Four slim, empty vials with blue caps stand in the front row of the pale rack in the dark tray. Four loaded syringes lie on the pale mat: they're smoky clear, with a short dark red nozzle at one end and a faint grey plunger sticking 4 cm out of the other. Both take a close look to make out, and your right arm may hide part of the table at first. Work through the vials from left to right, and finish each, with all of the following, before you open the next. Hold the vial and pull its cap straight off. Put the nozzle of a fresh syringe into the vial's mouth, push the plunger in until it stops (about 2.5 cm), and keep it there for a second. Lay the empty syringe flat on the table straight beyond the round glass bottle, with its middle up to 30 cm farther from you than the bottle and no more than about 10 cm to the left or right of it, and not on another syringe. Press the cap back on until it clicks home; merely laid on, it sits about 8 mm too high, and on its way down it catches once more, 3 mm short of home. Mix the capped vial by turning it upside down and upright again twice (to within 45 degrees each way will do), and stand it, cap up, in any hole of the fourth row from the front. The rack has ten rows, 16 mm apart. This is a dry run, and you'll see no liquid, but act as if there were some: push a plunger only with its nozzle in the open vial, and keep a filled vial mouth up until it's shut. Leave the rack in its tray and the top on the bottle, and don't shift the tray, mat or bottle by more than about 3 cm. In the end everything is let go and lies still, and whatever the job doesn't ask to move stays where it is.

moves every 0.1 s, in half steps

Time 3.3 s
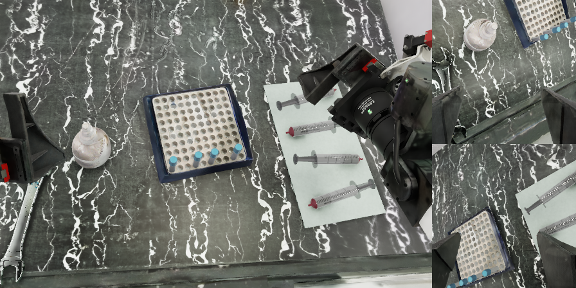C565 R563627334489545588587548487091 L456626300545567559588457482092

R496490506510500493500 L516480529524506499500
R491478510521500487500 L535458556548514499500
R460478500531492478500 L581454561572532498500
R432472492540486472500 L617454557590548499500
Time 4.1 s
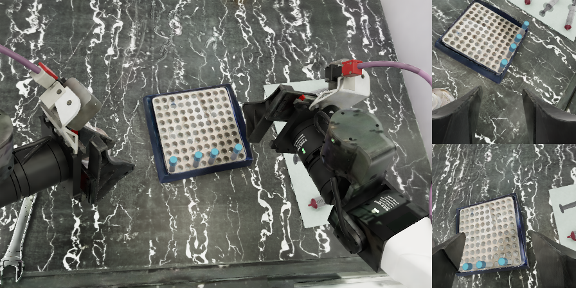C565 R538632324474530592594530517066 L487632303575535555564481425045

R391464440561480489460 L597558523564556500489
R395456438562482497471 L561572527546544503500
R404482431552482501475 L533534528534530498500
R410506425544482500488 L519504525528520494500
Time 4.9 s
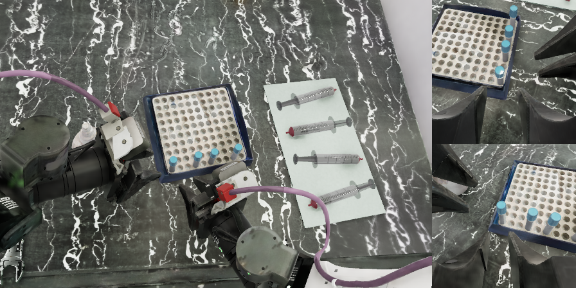C565 R511653298449518584585502552024 L496649307585532542545498411039

R496518496508502494500 L502488504508504496500
R502506502506504498500 L500490502506504496500
R502498504506504500500 L500492502506502496500
R502496502 L500496502
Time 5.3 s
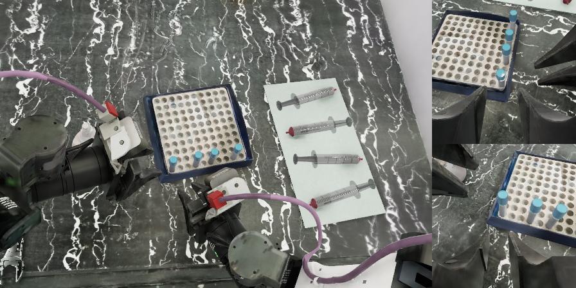C565 R511657298450519584586499552024 L497647307586529542544500410039

R502492502
R502492502
R502490502
R500490502
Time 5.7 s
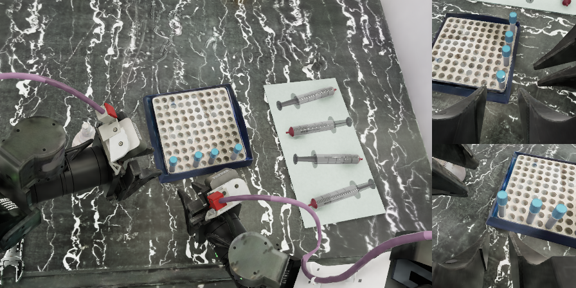C565 R511657298450518584586498551024 L497647307586528542544500410039

R500492502
R500496500
hold
hold
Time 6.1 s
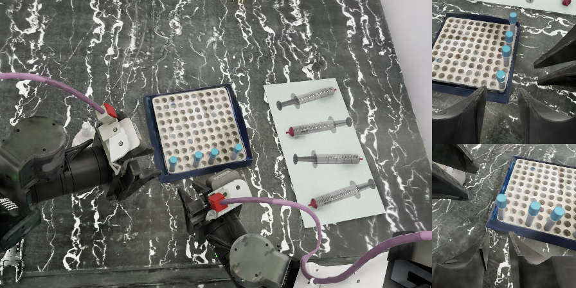C565 R511656298450517585586498551024 L497647307586528542544500410039

hold
hold
R492494506502498504500 L509494513506498496500
R483486511503496512500 L521488525512496493500
R481500521503498510500 L535518526506496496500
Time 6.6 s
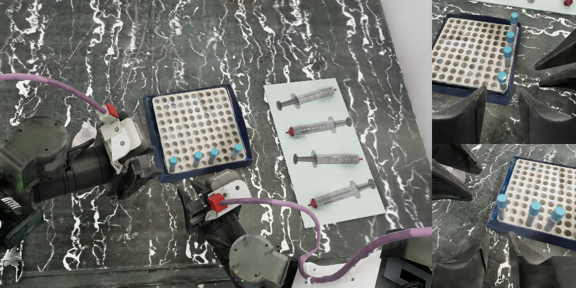C565 R510656298450516585586499551024 L497649308586528543544501410039

R478512529504498508500 L543542522500498500500
R480526535500500504500 L547534521
R478526539500502504500 L549510525502500498500
R474506533502500508500 L544476531508498492500
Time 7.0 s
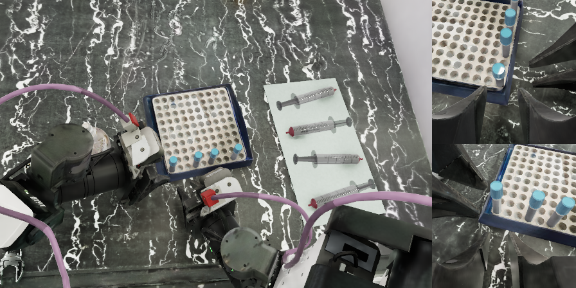C565 R510665301452520585587496550024 L501660309585534541544499410039

R477494525504498508500 L538464530511498491500
R479484517503498510500 L527470520508498492500
R481480515503498510500 L521478511504498494500
R481482515504498508500 L520478509504500494500
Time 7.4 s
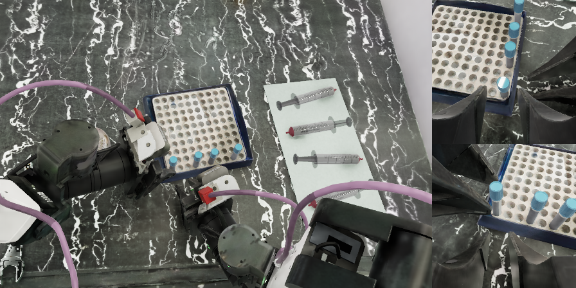C565 R510665302452519585587497550024 L503658311585532542545500410039

R483482513502498508500 L520478509504500494500
R483484513502498508500 L520478509504500494500
R485484513502500506500 L520478509504500494500
R485486511502500506500 L516480509502500494500
